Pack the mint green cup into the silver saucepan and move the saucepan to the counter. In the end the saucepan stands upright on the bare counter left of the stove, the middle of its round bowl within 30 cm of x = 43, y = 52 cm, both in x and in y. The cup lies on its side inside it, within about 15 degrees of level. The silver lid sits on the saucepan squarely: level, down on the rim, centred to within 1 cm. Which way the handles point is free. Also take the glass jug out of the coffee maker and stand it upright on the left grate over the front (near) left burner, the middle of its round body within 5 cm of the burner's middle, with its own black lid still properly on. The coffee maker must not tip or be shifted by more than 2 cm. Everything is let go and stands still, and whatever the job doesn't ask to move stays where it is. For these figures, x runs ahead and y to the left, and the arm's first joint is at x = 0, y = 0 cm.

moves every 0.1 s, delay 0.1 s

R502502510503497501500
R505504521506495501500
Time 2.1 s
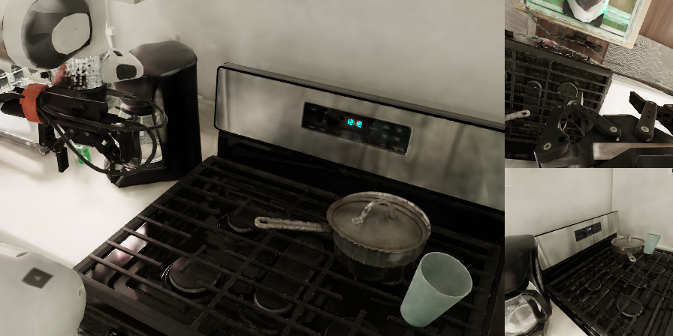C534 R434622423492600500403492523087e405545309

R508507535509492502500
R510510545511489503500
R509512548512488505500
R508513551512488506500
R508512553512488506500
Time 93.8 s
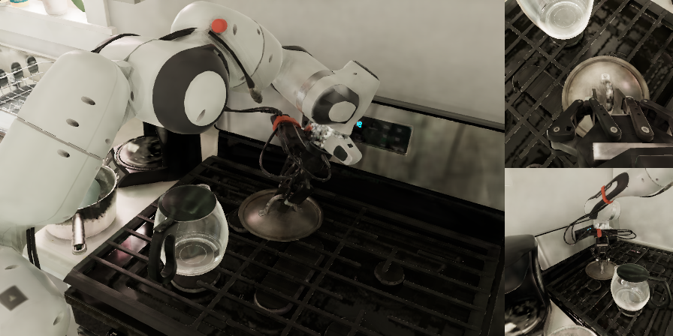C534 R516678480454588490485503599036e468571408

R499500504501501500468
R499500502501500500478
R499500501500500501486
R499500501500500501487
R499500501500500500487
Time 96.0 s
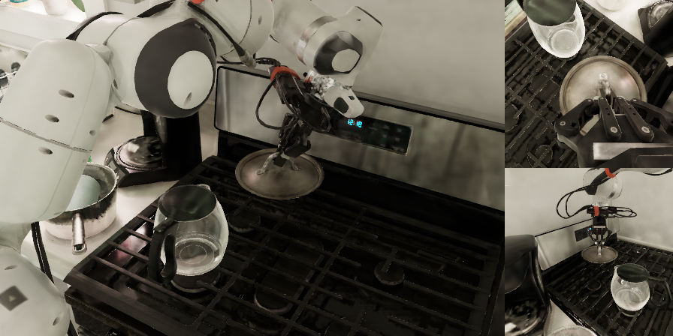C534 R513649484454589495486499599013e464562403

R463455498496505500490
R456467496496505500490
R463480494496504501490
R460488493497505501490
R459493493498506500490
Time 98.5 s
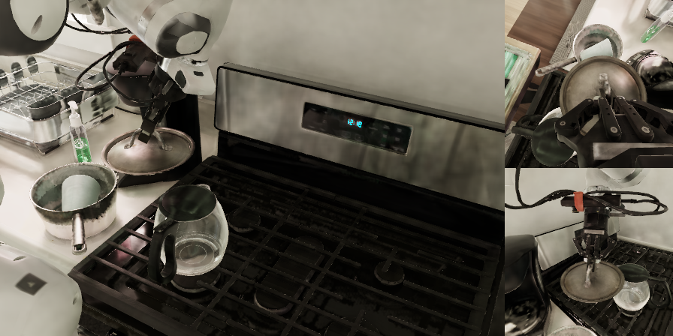C534 R443636481455589505514502599013e430532374

R458503506502508501490
R466501506502507501490
R466505507502507501490
R467508509502507501490
R463512512503507501490
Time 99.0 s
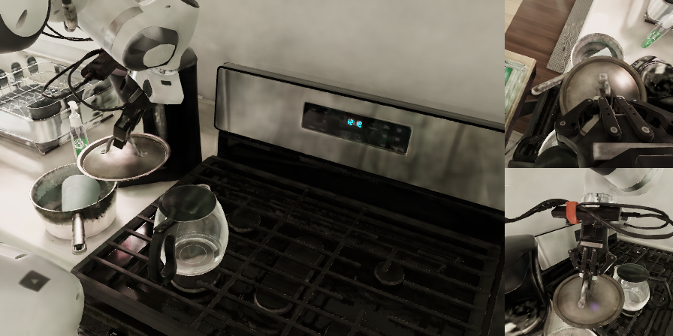C534 R430640482456589508520501598013e426531371

R470508511502506501490
R469511512502506501490
R471513514502506501490
R472514515503506502490
R473515515502505502490
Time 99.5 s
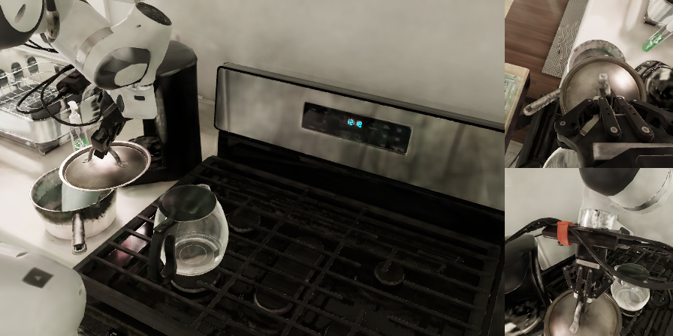C534 R419647483457589513526499597013e424531371

R481510515502504502490
R486509515503503502490
R489508516505503502490
R490508516505502502490
R490508515506501502490
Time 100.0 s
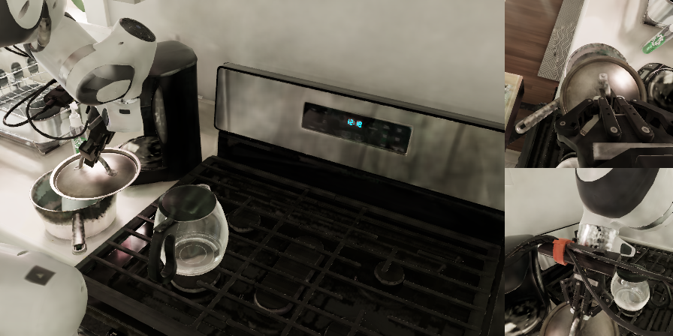C534 R413653484457589517530496595013e423532373

R491507514505500502490
R491506514505500502490
R491505514505500502490
R491505515505499502490
R492503514505499502490
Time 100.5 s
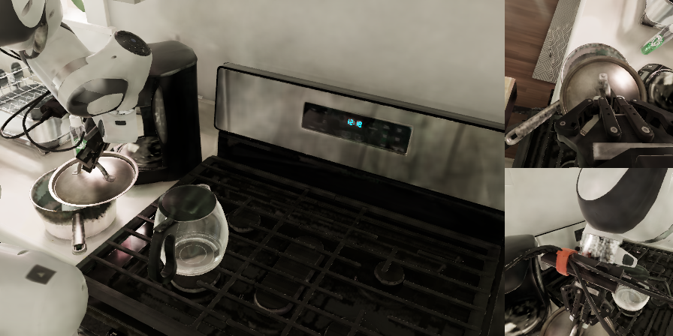C534 R411657485458588521531492595013e423532374

R493500514504499502490
R495498514503499502490
R495497514503499501490
R495496514
R495496513
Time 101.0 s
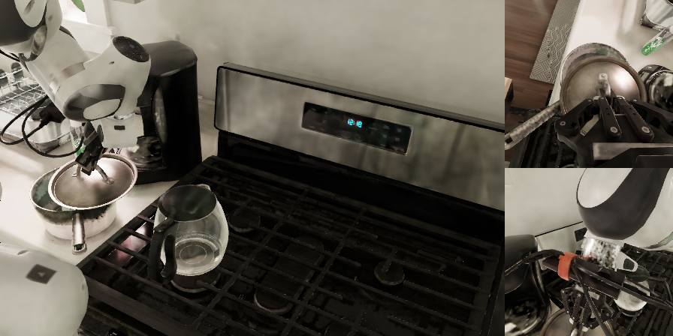C534 R411658485457588523531490595013e423532375

R495497512
R497497511
R499498509
R501499506
R502500502
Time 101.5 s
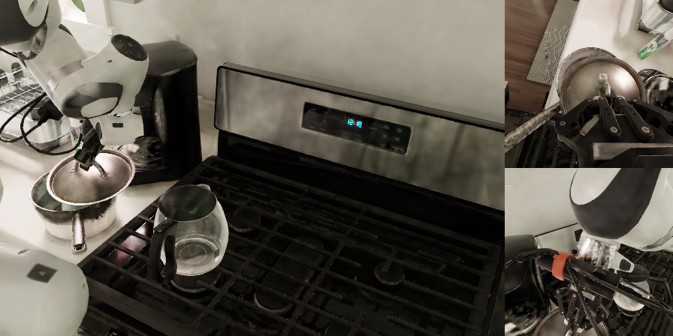C534 R409657488457587524530488595013e423533376

hold
hold
R499499498
R499499498
R499499498
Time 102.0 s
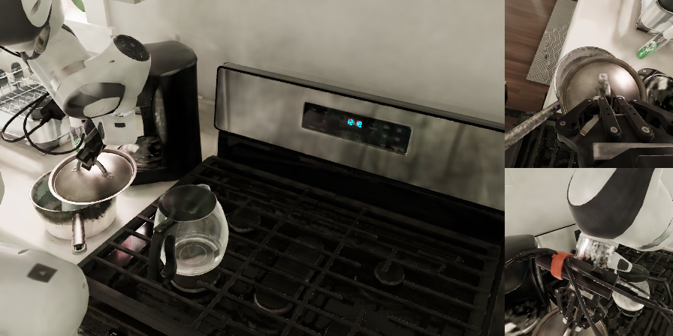C534 R409657489457587525530488595013e423533377

R500499498
R500499498
R500499498
R500499498
R499499498
R500499498
R499499498
R499499498
R499499498
R499499498
R489500497
R479501497501500501490
R473503497
R471506497
R480507498
R488509498502501497490
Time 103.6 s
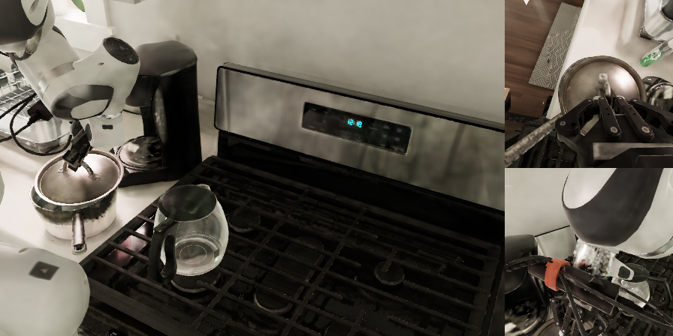C534 R401658488454585524530489595013e422533377

R496509499502502497490
R501509499501502497490
R503508498501501498490
R503507497
R503506496
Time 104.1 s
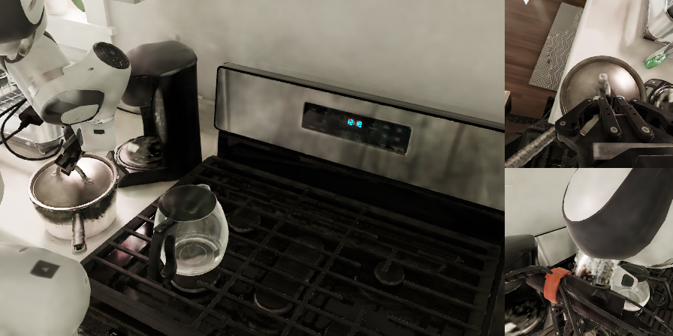C534 R398659486454585524530489595013e421533377

R503505495501501497490
R504506495500500497490
R504507493498499497490
R504509493496497497490
R504511493494495496490
R503513494492491497490
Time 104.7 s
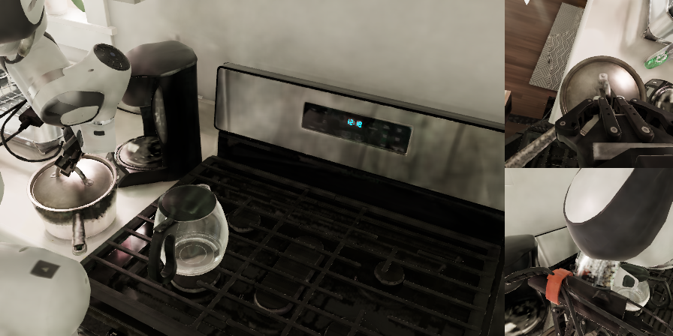C534 R398660486454586523529490595013e421533377

R503515496491489497490
R504516499491487498490
R505517502491486498490
R506516504492484498490
R506515507494484498490
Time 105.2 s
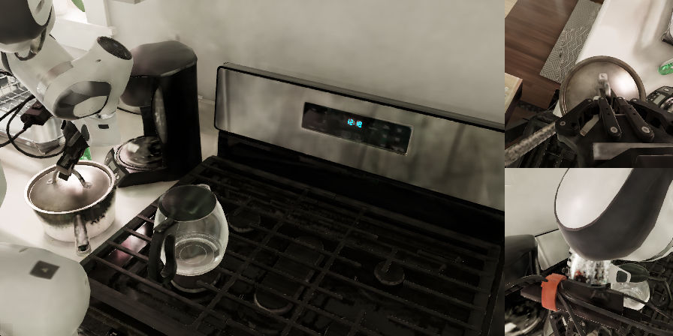C534 R397661483453588510514496599013e423534380

R506513508496483499490
R505511509497482499490
R505510509498486499490
R505510509499491499490
R505509507499495499490
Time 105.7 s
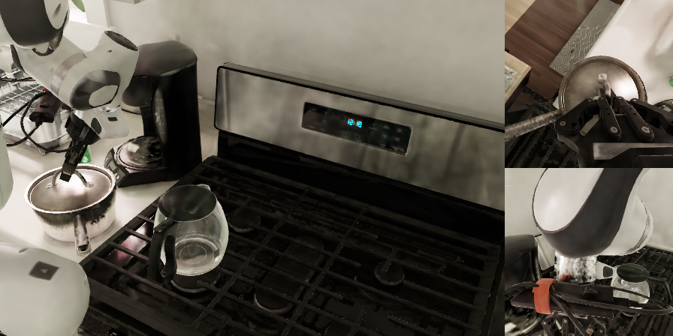C534 R397662484453588498496500600013e424536386

R506509505499497499490
R506508504499497498490
R507508504499497498490
R506508503
R504507502
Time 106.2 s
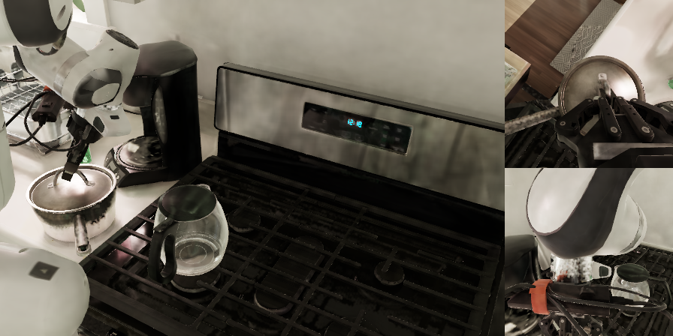C534 R398663485454589497493500600013e425537387

R504507500
R503506500
R503506500
R503506500
R501504500499502499490
R499502501498503499490
R498501502497505499490
R496500503497507498490
